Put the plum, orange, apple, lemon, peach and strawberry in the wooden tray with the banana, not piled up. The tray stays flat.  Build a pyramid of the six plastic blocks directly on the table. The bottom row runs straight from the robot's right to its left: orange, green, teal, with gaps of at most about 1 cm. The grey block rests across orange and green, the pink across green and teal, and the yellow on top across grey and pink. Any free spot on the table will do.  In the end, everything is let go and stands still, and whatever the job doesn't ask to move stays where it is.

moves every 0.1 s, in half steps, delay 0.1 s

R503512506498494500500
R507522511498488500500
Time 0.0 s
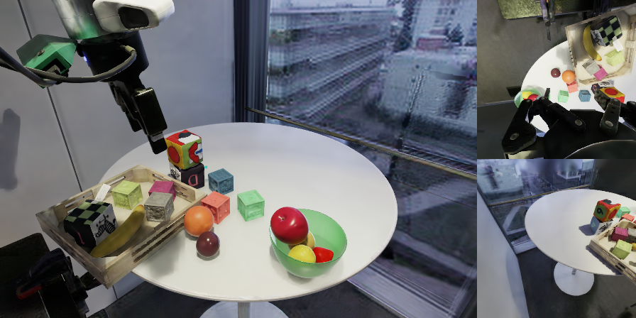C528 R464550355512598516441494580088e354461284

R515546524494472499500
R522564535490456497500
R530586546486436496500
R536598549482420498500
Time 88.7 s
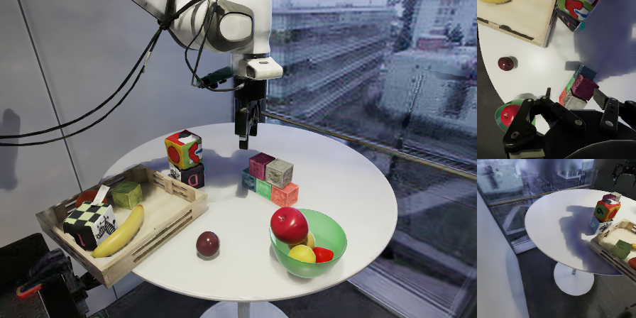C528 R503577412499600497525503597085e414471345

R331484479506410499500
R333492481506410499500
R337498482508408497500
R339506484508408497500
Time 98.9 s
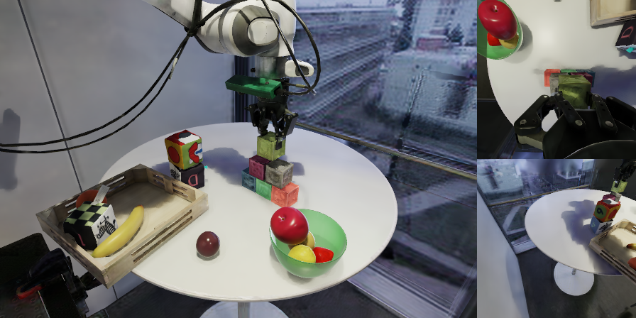C528 R521580415502600498431503572046e425481349

R505506521505494505490
R503508521505494505490
R504510517504496502490
R504508513
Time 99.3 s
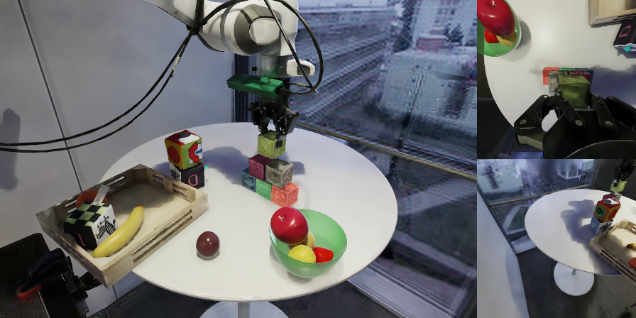C528 R521579417500600499430501571046e426482350

R503506506
hold
hold
R498496498
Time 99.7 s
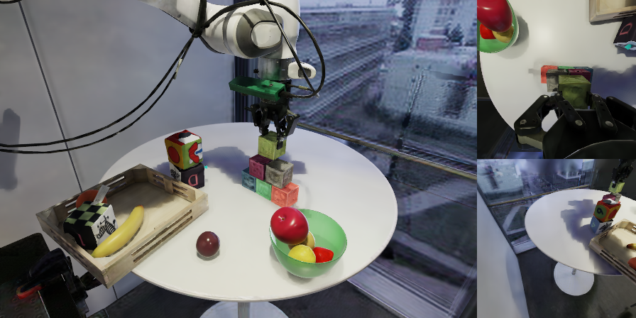C528 R522581418500600500429500570046e427484350

R498496498
R499498496
R499498496
R499498496
R498498498
R496498498
R496498498
R496508498
R496518500
R496526500
R496534500
R498534502
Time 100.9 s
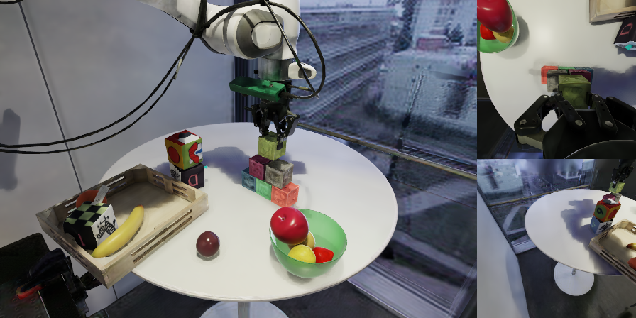C528 R522582418499600500429500570046e427484351

R501532504
R503526506
R503522506
R505518509
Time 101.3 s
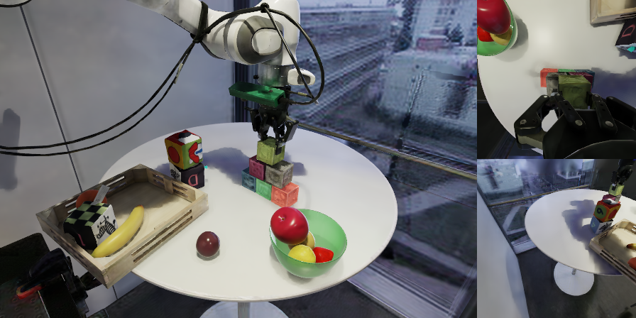C528 R521585417498600498429500570046e427485351

R505516509
R505514509
R505514509
R505514509
R505514509
R503512506
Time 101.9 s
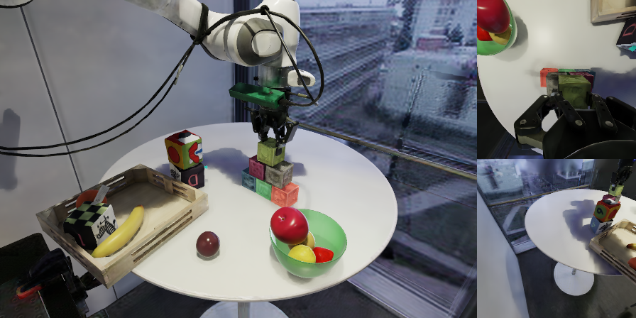C528 R521585417499600499429500570046e428485351

R501508506
R500502504
R498500504
R498500504
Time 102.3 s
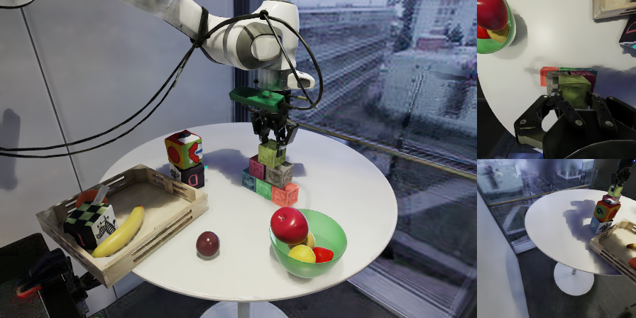C528 R522587418500600500429500570046e428485351

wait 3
R498500500500498500537
R498500500500498500537
R498500500500498500537
R498500498500500500529
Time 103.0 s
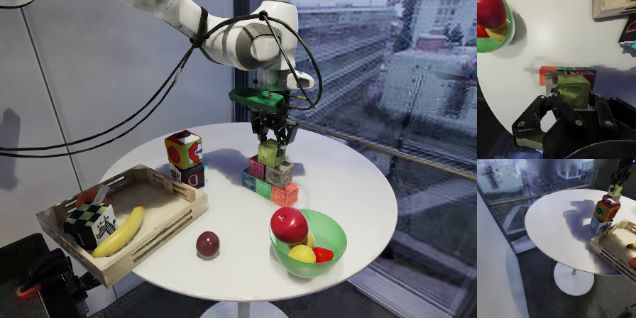C528 R522587419500600500429500570058e428485351

R503496494500500500521
R503496494500500500512
R503496494
R503496494
